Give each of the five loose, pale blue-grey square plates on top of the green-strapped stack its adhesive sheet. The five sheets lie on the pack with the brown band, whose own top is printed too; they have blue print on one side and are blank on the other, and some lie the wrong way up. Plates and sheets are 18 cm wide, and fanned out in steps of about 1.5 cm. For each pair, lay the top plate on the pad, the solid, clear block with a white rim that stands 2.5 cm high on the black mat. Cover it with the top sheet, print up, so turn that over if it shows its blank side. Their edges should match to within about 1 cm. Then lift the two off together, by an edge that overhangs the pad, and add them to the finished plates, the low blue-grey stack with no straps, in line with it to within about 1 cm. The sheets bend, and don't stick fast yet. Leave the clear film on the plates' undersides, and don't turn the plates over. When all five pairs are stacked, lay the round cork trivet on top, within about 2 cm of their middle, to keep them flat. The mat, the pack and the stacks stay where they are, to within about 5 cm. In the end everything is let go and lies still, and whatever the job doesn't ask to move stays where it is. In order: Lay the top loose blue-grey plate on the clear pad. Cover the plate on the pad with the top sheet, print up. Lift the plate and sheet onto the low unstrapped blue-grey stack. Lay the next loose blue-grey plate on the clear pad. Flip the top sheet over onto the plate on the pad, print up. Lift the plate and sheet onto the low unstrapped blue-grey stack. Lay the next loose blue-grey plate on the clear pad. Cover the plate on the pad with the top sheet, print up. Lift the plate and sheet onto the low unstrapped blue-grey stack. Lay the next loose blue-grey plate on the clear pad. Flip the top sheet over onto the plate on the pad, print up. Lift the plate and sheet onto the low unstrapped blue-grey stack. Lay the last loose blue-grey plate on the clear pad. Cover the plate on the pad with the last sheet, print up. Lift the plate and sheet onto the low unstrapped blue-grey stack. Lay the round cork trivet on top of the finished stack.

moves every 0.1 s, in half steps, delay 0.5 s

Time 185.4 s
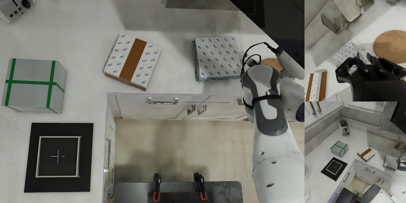C576 R612721347498573568579543456034e563629212

R585568571488488493500
R559566555492494498500
R535556537
R520544522
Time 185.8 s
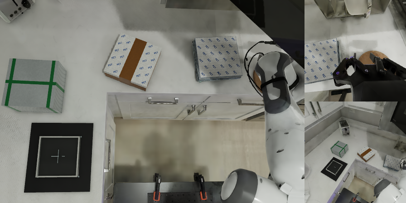C576 R633731359500582557599507489056e573642229

R512524511
R509508505
R509496500
R508494498
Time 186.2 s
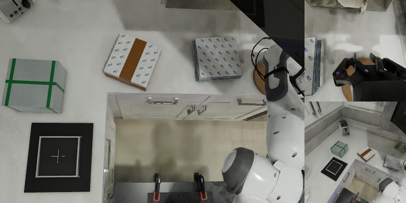C576 R647743370502586550600498499056e581660242

R507496495
R506498494499500506500
R506500494
hold
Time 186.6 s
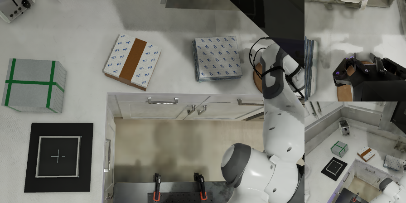C576 R648748372502587550600498499056e582665245

hold
R493500505
R493500505
R495500504
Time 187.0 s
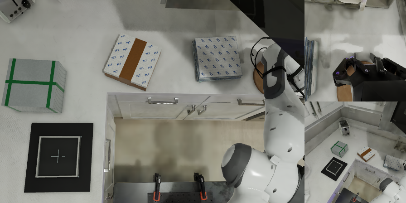C576 R649748372502587550600499499056e583665245

hold
hold
hold
hold
